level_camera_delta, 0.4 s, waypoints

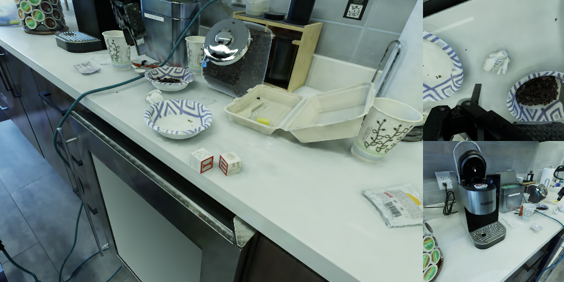R -166 165 600, 17 98 10, -51 0 86, 88. Camera 302, 4 57 82, 100 -7 0

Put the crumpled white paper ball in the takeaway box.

R513538498500500500500
